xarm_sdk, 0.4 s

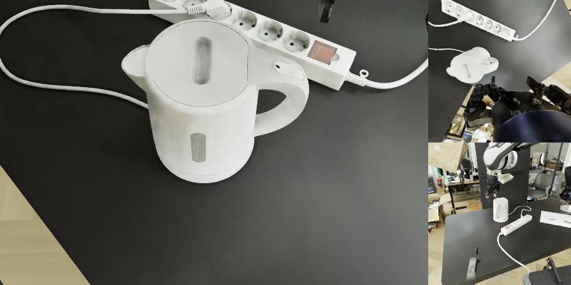R 657 287 244, 10 8 -99, -63 77 0, 89. Camera 940 382 539, -30 -32 -90, -73 68 0
arm.set_servo_cartesian([657.0, 287.0, 243.8, 180.0, 7.7, -140.8])
arm.set_gripper_position(850)

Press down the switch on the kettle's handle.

finish()
